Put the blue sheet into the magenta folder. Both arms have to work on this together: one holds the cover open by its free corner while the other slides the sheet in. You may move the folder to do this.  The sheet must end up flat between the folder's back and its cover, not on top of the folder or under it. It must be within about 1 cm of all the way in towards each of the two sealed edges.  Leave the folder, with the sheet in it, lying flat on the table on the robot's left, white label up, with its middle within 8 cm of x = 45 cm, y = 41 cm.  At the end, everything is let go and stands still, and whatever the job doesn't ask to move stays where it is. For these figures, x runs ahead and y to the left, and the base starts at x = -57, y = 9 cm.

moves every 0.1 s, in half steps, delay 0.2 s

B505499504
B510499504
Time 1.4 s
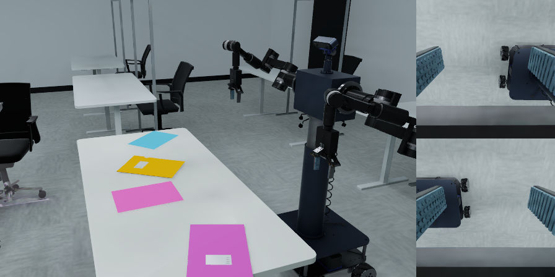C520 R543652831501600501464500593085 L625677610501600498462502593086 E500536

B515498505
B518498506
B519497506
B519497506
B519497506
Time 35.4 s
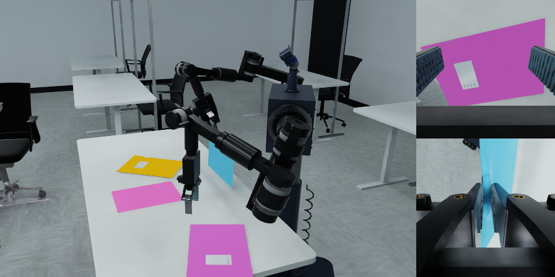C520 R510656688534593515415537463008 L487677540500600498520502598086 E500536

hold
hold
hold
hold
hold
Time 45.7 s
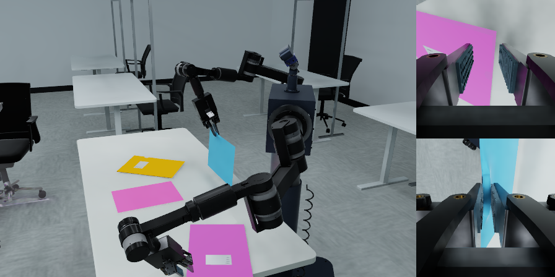C520 R510656688534593515415537463008 L484712500538580547410544498029 E500536

L500504500
L500504500
L500504500
L500504500
hold
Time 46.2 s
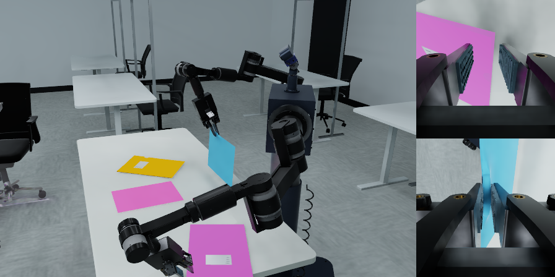C520 R510656688534593515415537463008 L484712500538579547410544498029 E500536

L500504500
L500504500
L500504500
L500500500
hold
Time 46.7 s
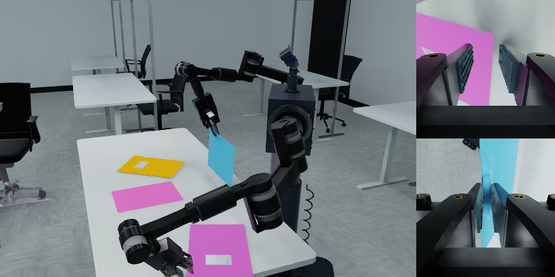C520 R510656688534593515415537463008 L484713500538579547410544498029 E500536

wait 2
L504500499
L508498500
L510496500
L512498500
L512498500
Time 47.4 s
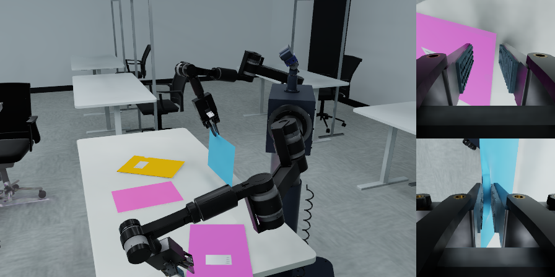C520 R510656688534593515415537463008 L485713501538579547410544498029 E500536

L512496498
L508486498
L506478501
L506468501
L506460499500498498500
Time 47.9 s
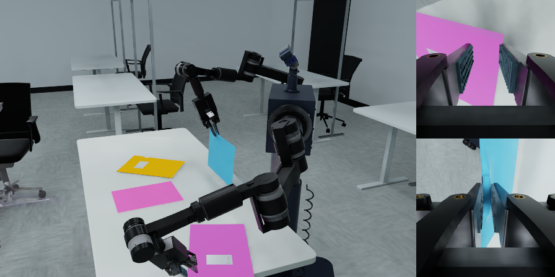C520 R510656688534593515415537463008 L488711500538580547410544498029 E500536

L501478494490478490500
L496500491479458480500
L496516491479456476500
L496526491483458475500
L498526492487466476500
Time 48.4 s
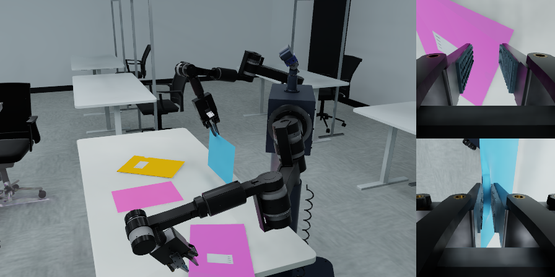C520 R510656688534593515415537463008 L488706500537580547418552475029 E500536

L499524494490472480500
L498514498496486489500
hold
hold
hold
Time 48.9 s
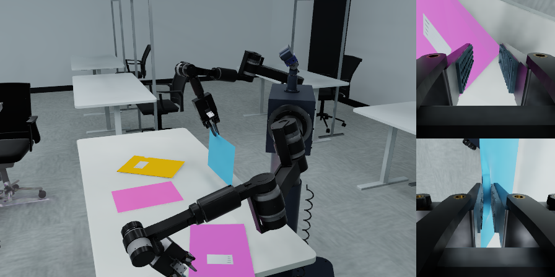C520 R510656688534593515415537463008 L487712498538579548437560451029 E500536

hold
L502500502
L505502505498502500500
L510502508
L513500512
L512492510
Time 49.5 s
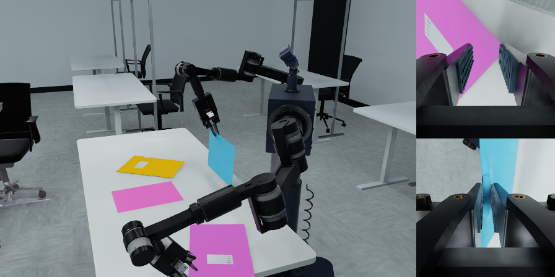C520 R510656688534593515415537463008 L488712499539579548437560452029 E500536

L512484508
L509472504
L505462503
L507456507
L512452510
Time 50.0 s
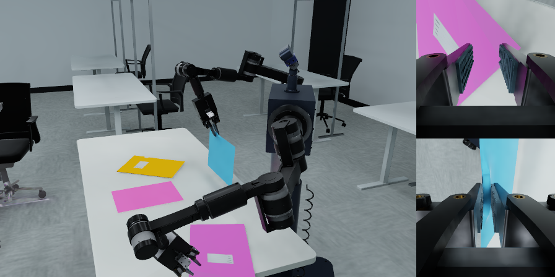C520 R510656688534593515415537463008 L491708501539579548437560452029 E500536

L514452509500502502492
L514454509500502502492
L514460509500500500482
L515466511500500500489
L509480506500500500484
